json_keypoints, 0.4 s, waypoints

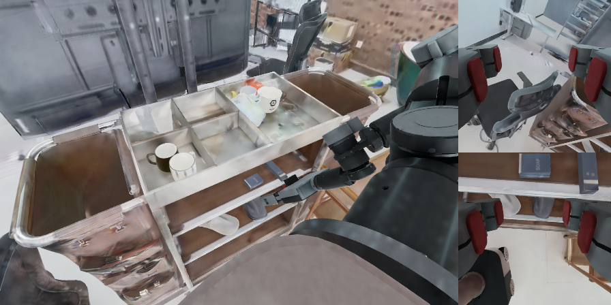R 277 -539 220, 50 -12 -86, -24 -97 0, 96. L 342 496 710, 94 0 -35, 12 -94 33, 106. Base. Head -45 45. Camera 57 -56 952, 50 -50 -71, -70 -71 1
{"right": {"points": [217.5, -524.6, 322.6, 291.1, -482.4, 219.7, 263.6, -595.5, 219.5]}, "left": {"points": [229.6, 496.1, 751.7, 349.7, 437.1, 730.1, 334.2, 555.2, 689.0]}, "base": [0.0, 0.0, 0.000], "head": [-0.786, 0.785]}

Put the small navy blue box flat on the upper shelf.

{"done": true}
